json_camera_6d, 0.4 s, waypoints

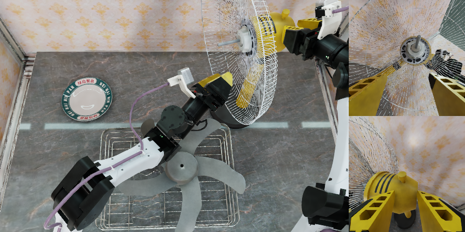R 287 -212 770, -49 -61 62, 87 -38 31, 40. L 123 -101 839, 64 -76 7, 21 9 -97, 78. Camera 1029, 1 -44 -90
{"right": {"position": [0.287, -0.212, 0.770], "rotation": [-0.047, -0.689, -0.723, 0.869, -0.385, 0.311], "gripper": 0.040}, "left": {"position": [0.123, -0.101, 0.839], "rotation": [-0.737, -0.640, -0.215, 0.206, 0.089, -0.974], "gripper": 0.078}}

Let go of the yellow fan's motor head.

{"right": {"position": [0.288, -0.215, 0.738], "rotation": [-0.057, -0.626, -0.778, 0.872, -0.411, 0.267], "gripper": 0.040}, "left": {"position": [0.110, -0.105, 0.813], "rotation": [-0.782, -0.586, -0.214, 0.179, 0.118, -0.977], "gripper": 0.078}}
